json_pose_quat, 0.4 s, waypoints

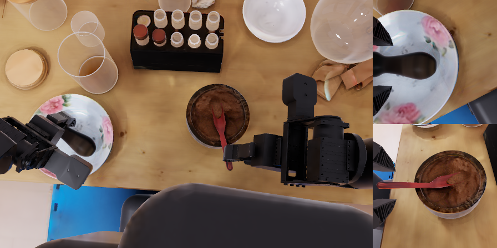R 202 -61 154, -2 43 -90, -4 -90 -43, 41. L 222 324 64, 19 0 -98, -86 48 -17, 60. Camera 145 37 893, 15 1 -99, 9 -100 0
{"right": {"position": [0.202, -0.061, 0.154], "rotation": [0.220, -0.975, 0.016, 0.011], "gripper": 0.041}, "left": {"position": [0.222, 0.324, 0.064], "rotation": [0.082, -0.507, 0.857, -0.049], "gripper": 0.060}}

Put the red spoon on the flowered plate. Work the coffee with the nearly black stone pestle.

{"right": {"position": [0.201, -0.045, 0.118], "rotation": [0.221, -0.975, 0.020, -0.012], "gripper": 0.040}, "left": {"position": [0.229, 0.323, 0.026], "rotation": [0.087, -0.507, 0.856, -0.049]}}
